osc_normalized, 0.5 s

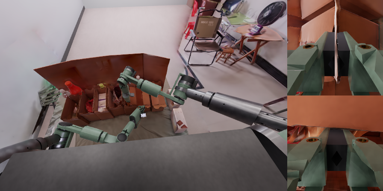R 551 87 160, 25 2 -97, -97 -2 -26, 0. L 452 -31 167, 75 -40 -53, -61 -8 -79, 2. Base. Head -6 57. Camera 109 -5 887, 54 -5 -84, -10 -100 -1

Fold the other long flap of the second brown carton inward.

[0.001, -0.084, 0.132, -0.003, -0.002, 0.006, 1.00, 0.000, 0.000, 0.000, 0.000, 0.000, 0.000, 1.00, 0.000, 0.000, 0.000, 0.000, 0.000]
